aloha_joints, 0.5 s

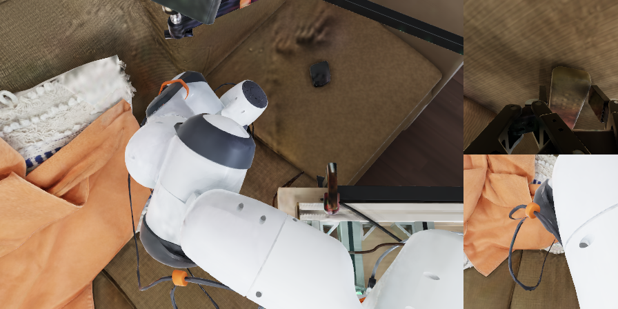R joints -27 87 -33 -90 117 126 -150, 462 343 161, -7 51 -86, -97 -23 -6, 49. Camera -24 213 1424, 36 1 -93, 1 -100 0
[-0.465, 1.515, -0.584, -1.564, 2.038, 2.192, -2.625, 0.56]

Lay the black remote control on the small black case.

[-0.466, 1.514, -0.587, -1.566, 2.034, 2.183, -2.618, 0.00]
